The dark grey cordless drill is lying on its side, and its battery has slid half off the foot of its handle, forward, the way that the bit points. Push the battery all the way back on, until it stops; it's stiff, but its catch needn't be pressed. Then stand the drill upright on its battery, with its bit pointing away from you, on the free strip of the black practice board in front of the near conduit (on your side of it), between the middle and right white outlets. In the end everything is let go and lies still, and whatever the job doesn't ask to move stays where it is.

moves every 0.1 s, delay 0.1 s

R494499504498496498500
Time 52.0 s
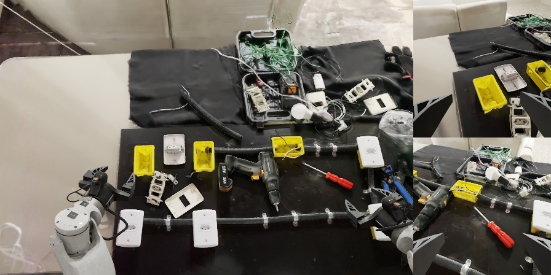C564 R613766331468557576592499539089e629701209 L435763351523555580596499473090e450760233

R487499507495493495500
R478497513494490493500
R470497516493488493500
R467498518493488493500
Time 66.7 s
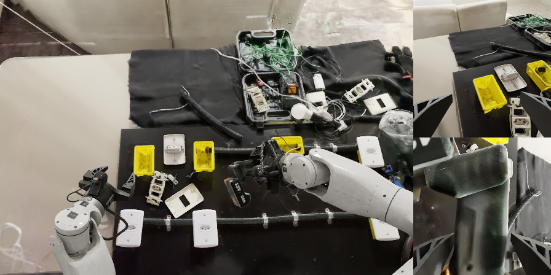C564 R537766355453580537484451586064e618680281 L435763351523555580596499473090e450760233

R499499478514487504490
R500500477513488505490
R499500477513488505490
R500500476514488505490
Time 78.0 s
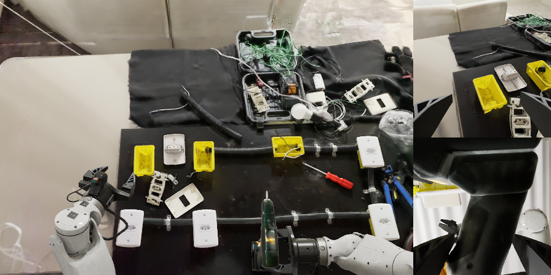C564 R539784294401510499500491400065e626709265 L435763351523555580596499473090e450760233

R503504503
R502504503
R502504503
R502504502
R502503502
R502503502
R502503502
R502503502
R502503502
R502503502
R502503502
R502503502
R502503502
R502503502500501499525
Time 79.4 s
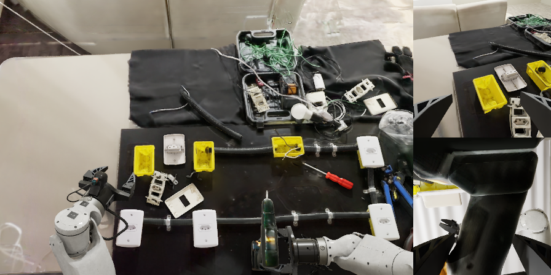C564 R539784294400510500499491400065e626710265 L435763351523555580596499473090e450760233

R502503502500501499525
R502503501500501499520
R500501498
R500500497
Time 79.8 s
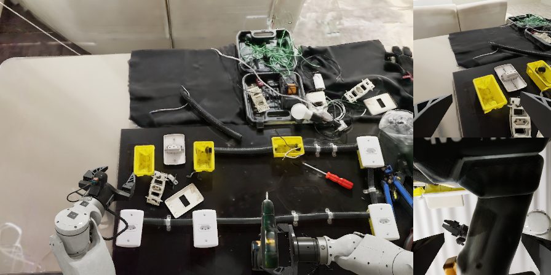C564 R539785296401511502497492400089e627709264 L435763351523555580596499473090e450760233

R500500498
hold
R512498498
R525495498
R533492501
R532488502
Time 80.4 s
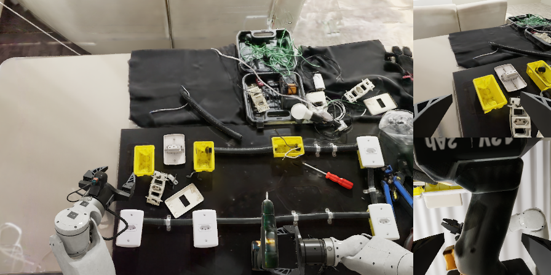C564 R546783294401510500499491400089e628708262 L435763351523555580596499473090e450760233

R528488502
R518493502
R519481502e507491481
R524466501e510483471
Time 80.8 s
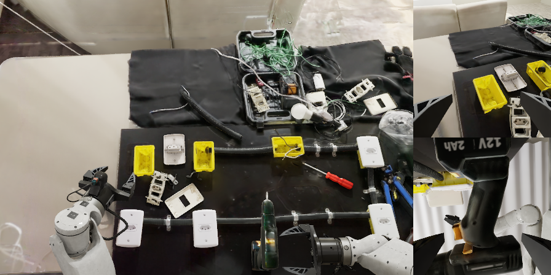C564 R556777294401511500499490400089e631703256 L435763351523555580596499473090e450760233

R517476503
R505492503
R499498502
R500498502
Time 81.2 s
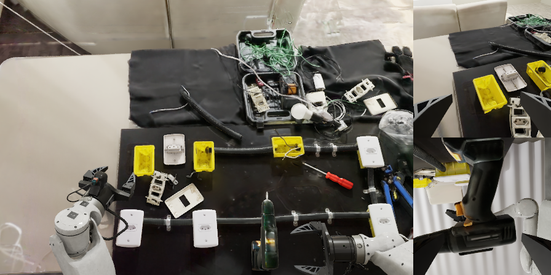C564 R561772294401511501498491400089e633700251 L435763351523555580596499473090e450760233

R500498502
hold
hold
hold
hold
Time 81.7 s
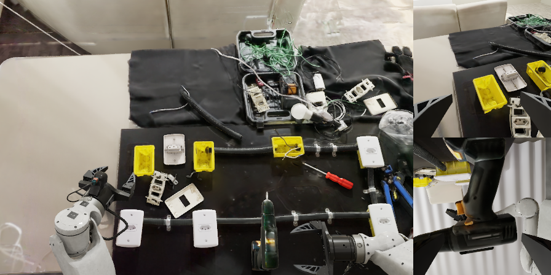C564 R561771295401511501498491400089e633700251 L435763351523555580596499473090e450760233

hold
hold
hold
hold
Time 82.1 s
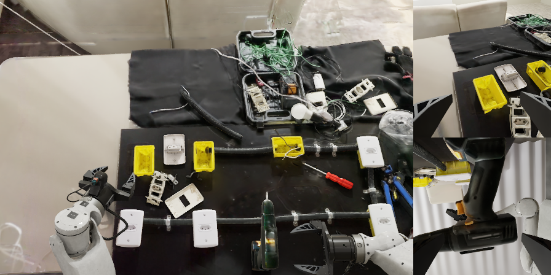C564 R561771295401511501498491400089e633700251 L435763351523555580596499473090e450760233

hold
hold
hold
hold
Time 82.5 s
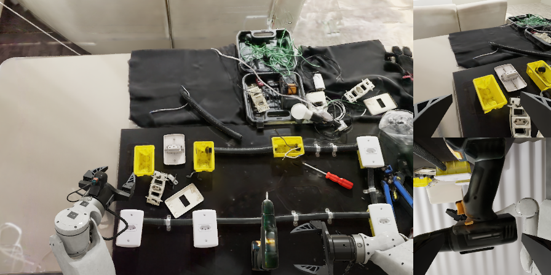C564 R561771295401511501498491400089e633700251 L435763351523555580596499473090e450760233

done
